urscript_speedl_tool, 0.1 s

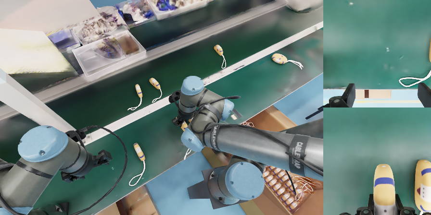R 109 748 343, 0 100 -1, 87 1 50, 27. L -245 621 96, 0 100 0, 86 0 51, 88. Camera 822, 0 86 51, 100 0 0

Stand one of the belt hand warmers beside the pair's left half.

speedl(in_tool([0.010, 0.007, 0.061, 0.00, 0.00, 0.00]), a=5) # right
rq_move(254) # right
speedl(in_tool([0.000, 0.000, 0.000, 0.00, 0.00, 0.00]), a=5) # left
rq_move(1) # left
